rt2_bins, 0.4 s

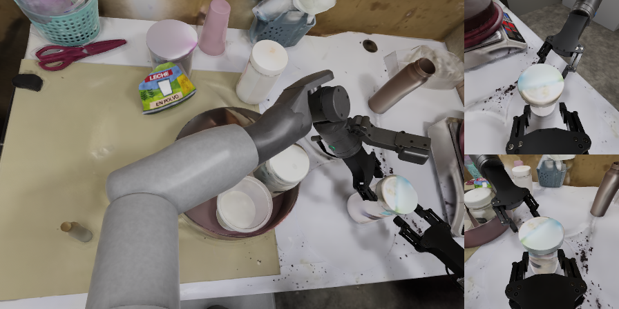R 237 -325 136, 86 38 -35, 41 -91 0, 53. L 305 -256 143, -42 -71 -56, -86 51 0, 52. Camera 161 197 695, 36 -23 -90, -10 -97 21

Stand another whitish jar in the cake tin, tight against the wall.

0 139 146 166 129 129 146 89 135 150 167 129 128 145 94
